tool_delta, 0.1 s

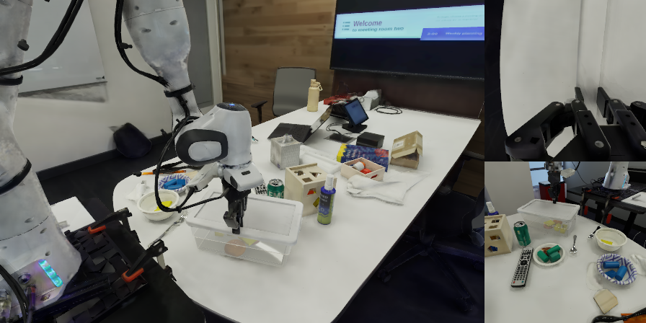R -24 492 586, 0 100 0, 31 0 95, 23. Camera 631, -1 44 90, 100 2 0

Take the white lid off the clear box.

R499500500500500500477
